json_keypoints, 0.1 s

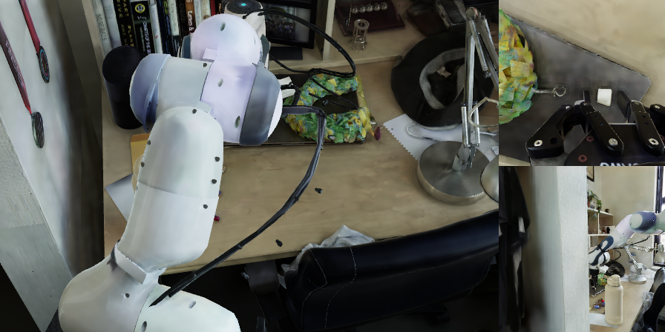R 696 75 40, 0 0 -100, -66 75 0, 44. Camera -338 -253 1175, 61 19 -77, 28 -96 -1
{"arm": {"points": [695.9, 75.0, 160.2, 717.4, 50.4, 40.4, 675.3, 98.9, 40.1]}}

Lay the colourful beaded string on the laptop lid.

{"arm": {"points": [665.0, 78.6, 205.4, 693.4, 66.2, 84.5, 639.4, 108.5, 87.0]}}
